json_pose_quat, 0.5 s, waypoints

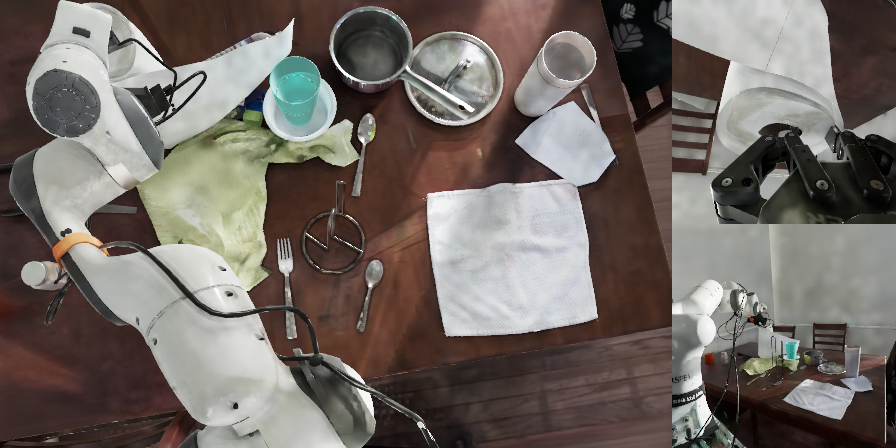R 766 540 281, 51 34 -79, -57 82 -2, 30. Camera 371 123 1195, 17 1 -99, 6 -100 0
{"arm": {"position": [0.766, 0.540, 0.281], "rotation": [0.311, -0.287, 0.901, 0.089], "gripper": 0.030}}

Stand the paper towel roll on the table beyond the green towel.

{"arm": {"gripper": 0.056}}
